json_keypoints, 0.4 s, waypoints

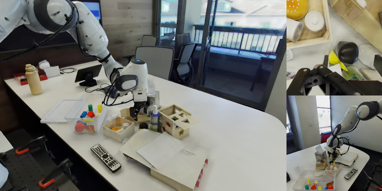R 693 -34 102, 14 10 -98, 99 -4 14, 78. Camera 41 -599 649, 69 58 -43, 64 -77 -1
{"arm": {"points": [675.6, -46.3, 220.6, 644.2, -31.6, 95.7, 741.0, -35.9, 109.2]}}

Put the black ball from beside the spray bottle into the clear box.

{"arm": {"points": [678.3, -46.7, 213.0, 648.7, -31.4, 87.8, 744.9, -37.8, 102.3]}}
